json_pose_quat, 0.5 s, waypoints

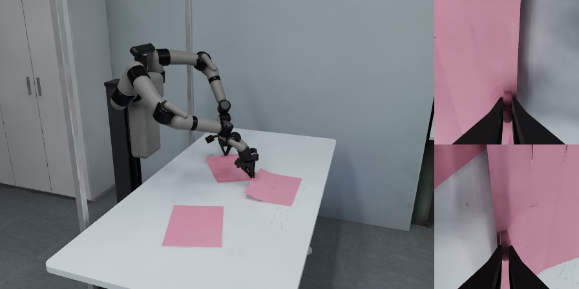R 581 -97 58, 34 0 -94, 94 -1 34, 6. L 358 188 34, 0 2 -100, -53 85 1, 8. Camera 996 -1719 819, -32 88 -34, 94 34 0
{"right": {"position": [0.581, -0.097, 0.058], "rotation": [0.120, 0.701, 0.692, 0.125], "gripper": 0.006}, "left": {"position": [0.358, 0.188, 0.034], "rotation": [0.002, -0.278, 0.960, 0.008], "gripper": 0.008}}

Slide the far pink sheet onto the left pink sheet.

{"right": {"gripper": 0.000}, "left": {"position": [0.426, 0.131, 0.030], "rotation": [0.004, -0.050, 0.999, 0.005], "gripper": 0.000}}
